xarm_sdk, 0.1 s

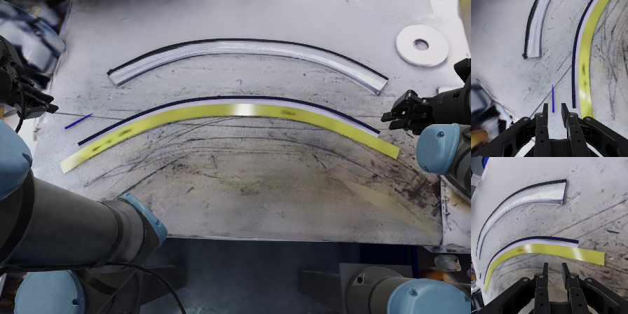R 391 -333 116, 23 45 -86, -39 -77 -50, 26. L 416 475 114, 19 -28 -94, -82 -57 0, 27. Camera 75 -4 752, 32 4 -95, 4 -100 -2
right.set_servo_cartesian([391.5, -333.4, 116.0, -149.8, -0.1, -26.9])
right.set_gripper_position(256)
left.set_servo_cartesian([416.1, 475.4, 114.1, -180.0, -19.7, -55.1])
left.set_gripper_position(258)

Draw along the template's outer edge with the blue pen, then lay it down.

finish()
